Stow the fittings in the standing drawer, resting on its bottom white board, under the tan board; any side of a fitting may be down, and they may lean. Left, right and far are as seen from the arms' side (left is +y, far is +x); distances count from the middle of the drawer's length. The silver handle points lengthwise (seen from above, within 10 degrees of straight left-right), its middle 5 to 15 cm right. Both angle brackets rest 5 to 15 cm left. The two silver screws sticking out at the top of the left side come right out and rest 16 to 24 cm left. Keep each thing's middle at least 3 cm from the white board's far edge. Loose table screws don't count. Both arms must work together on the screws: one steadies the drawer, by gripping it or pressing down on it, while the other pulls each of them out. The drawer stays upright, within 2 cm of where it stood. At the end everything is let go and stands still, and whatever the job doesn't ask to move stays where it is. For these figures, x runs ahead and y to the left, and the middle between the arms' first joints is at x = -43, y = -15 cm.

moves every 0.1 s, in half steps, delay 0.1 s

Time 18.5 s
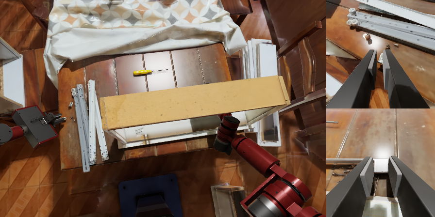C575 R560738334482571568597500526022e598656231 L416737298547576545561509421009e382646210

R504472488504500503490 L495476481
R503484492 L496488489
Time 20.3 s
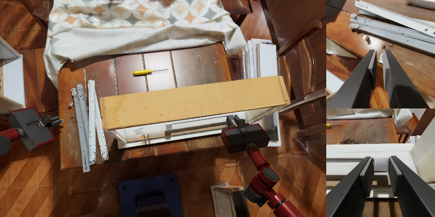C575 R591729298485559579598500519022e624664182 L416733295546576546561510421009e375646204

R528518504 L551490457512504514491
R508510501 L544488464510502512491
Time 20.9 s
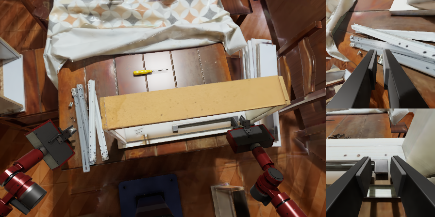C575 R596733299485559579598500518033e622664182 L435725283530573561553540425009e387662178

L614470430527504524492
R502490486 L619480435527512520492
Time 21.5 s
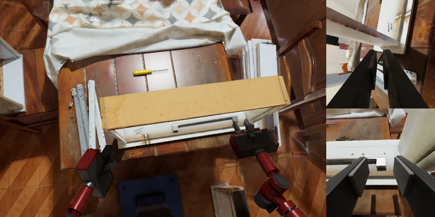C575 R598727292485559580598500518038e628662175 L474719266532553578524575439009e422666152

R511462439 L618538510516552513492
R509474455 L616524536510546526492e489510626
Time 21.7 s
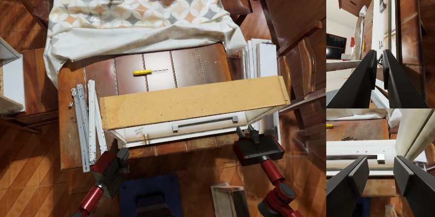C575 R599721284485559580598500518038e632658168 L491725265549548572504582442009e424667160

R505484470 L612518550500536536492
R502492484 L606506559500532542492
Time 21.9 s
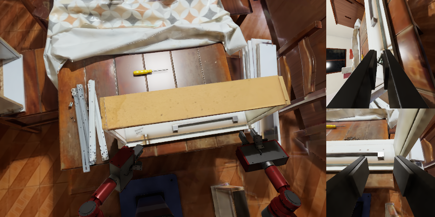C575 R600720281485559579598500518038e633656165 L500727268551554567490581442009e424667171

R501500496 L601500566497526544492
L582496557497518530492
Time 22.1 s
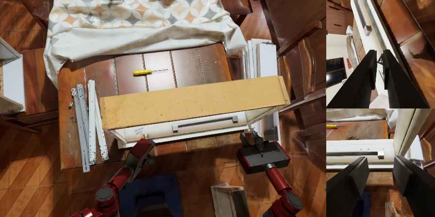C575 R600719280485559579598500518038e634656164 L511730274547565560470576442009e427664189

L558498547499510518492e593448553
L534508529500506510492e572462521
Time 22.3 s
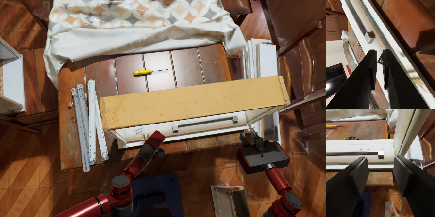C575 R600719280485559579598500518038e634656164 L519731281543571556457571444008e438657200

L524508516
L509508509500498500514
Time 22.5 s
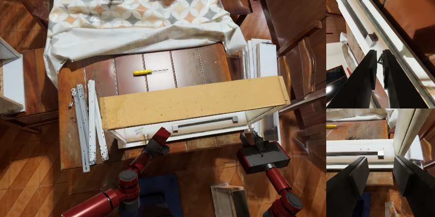C575 R600719280485559579598500518038e634656164 L521732282543571556456571444008e443654202

L503500505500500500513
hold
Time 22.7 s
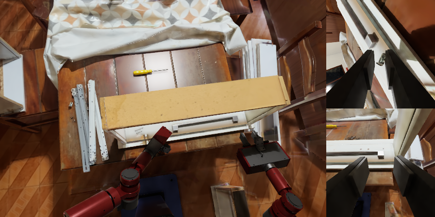C575 R600719280485559579598500518038e634656164 L522732283543571556457571444021e445653204

hold
hold
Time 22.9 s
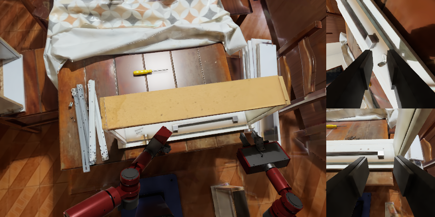C575 R600719280485559579598500518038e634656164 L522732283543571556457571444021e445652204

hold
hold
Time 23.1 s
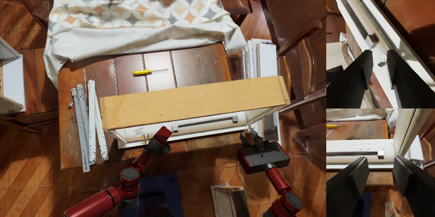C575 R600719280485559579598500518038e634656164 L522732283543571556457571444021e444653203

L489486490500498498500
L479474479
L442490469507488491500
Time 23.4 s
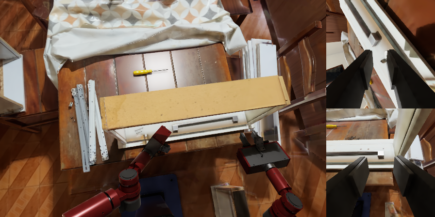C575 R600719280485559579598500518038e634656164 L520729282543570557457571444021e441656200

L407502472515476484500e447556387
L387506456513466482500e459546358
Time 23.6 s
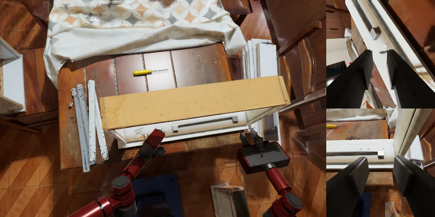C575 R600719280485559579598500518038e634656164 L513727280543565563465576446021e436661191

L385496448512460476500
L399476432510462475500
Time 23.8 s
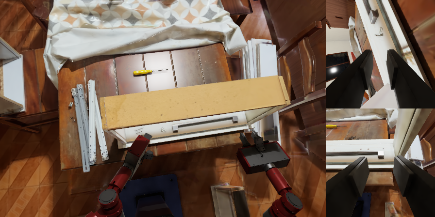C575 R600719280485559579598500518038e634656164 L501726276538557573480582447021e432666175

L413456420508460477500
L419448423504458472500
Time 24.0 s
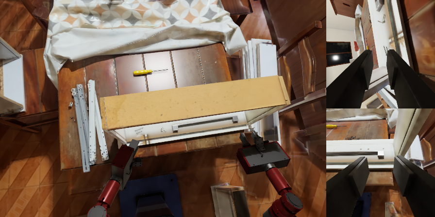C575 R600719280485559579598500518038e634656164 L490721269532550581496586448021e429666160

L418448429501458468500
L407470472490458462500
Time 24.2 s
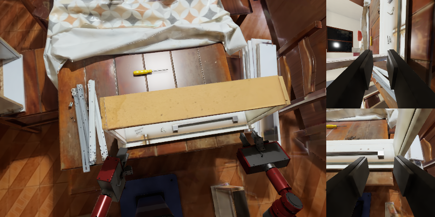C575 R600719280485559579598500518038e634656164 L481715262523545586515586451021e427665149

L397494511482458457500
L402512548480464457500e485508520
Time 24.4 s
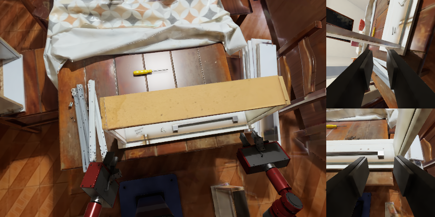C575 R600719280485559579598500518038e634656164 L470712260516547587537579451021e426664143

L412530572476472460500e464522563
L416530586477476464500
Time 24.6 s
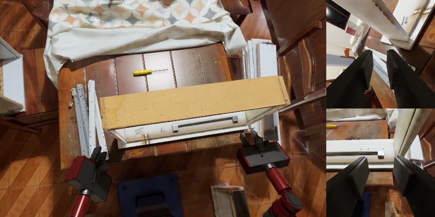C575 R600719280485559579598500518038e634656164 L457716268513554583559562449021e422665148

L420530589479476464500
L419530591479478464500
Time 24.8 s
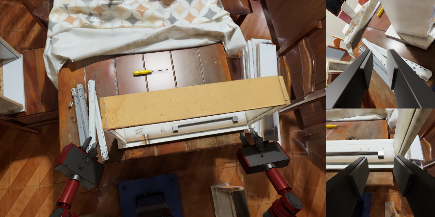C575 R600719280485559579598500518038e634656164 L451720275514559580570551450021e418667156

L419532591479478464500
L415530592479478466500
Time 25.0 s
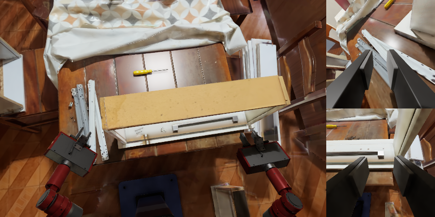C575 R600719280485559579598500518038e634656164 L440725286517565574583532454021e408667170

L415530592477478466500
L421526583480480471500
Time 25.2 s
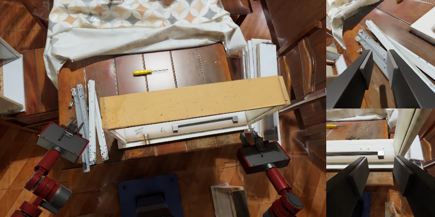C575 R600719280485559579598500518038e634656164 L434729293519568570589519458021e403666179

L428520576484482475500
L449514555489486482500
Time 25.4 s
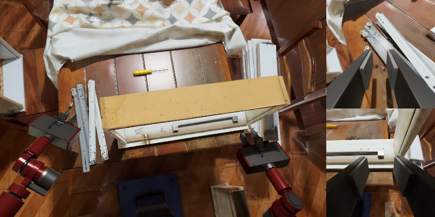C575 R600719280485559579598500518038e634656164 L425733303523572566594501465021e395661192

L464504537494492489500
L483504516497496495500
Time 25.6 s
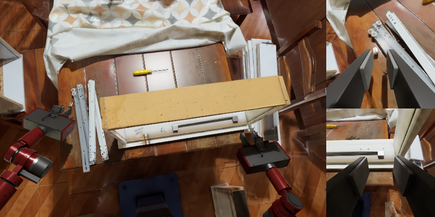C575 R600719280485559579598500518038e634656164 L421734307525572564595496469021e393658198

L493498507
hold
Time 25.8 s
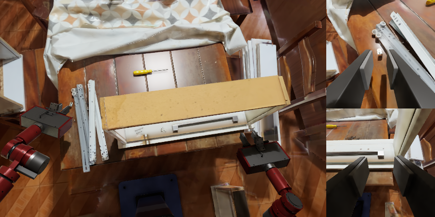C575 R600719280485559579598500518038e634656164 L420733308524572565595497469021e392657200

hold
hold
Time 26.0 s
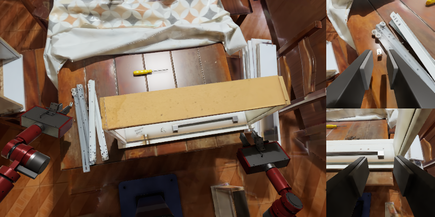C575 R600719280485559579598500518038e634656164 L420733308524572565595497469021e393657200

L504512511
L507524519
L509522524
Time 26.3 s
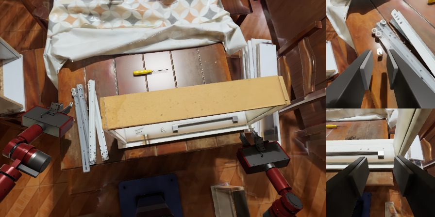C575 R600719280485559579598500518038e634656164 L420736309523573565595497469021e394656202

L509520524
L509514520
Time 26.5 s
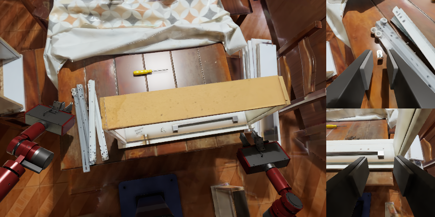C575 R600719280485559579598500518038e634656164 L421739312524573565595497469021e397654207

L508510515
L505506509500500498479
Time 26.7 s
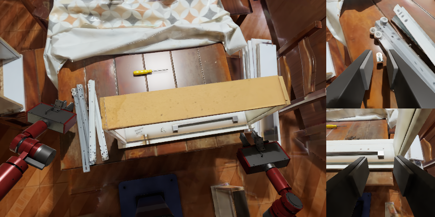C575 R600719280485559579598500518038e634656164 L422740313523573565595497469021e398653209

L501500504500500500479
L500498500500500502490
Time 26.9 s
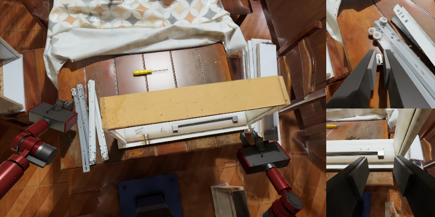C575 R600719280485559579598500518038e634656164 L422741314524573565595496469010e399652211

L502500500500500500490
L500502500500500498490
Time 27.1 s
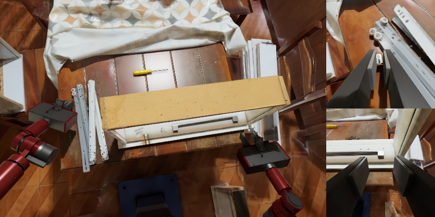C575 R600719280485559579598500518038e634656164 L422741314524573565595496469010e399652211

hold
hold
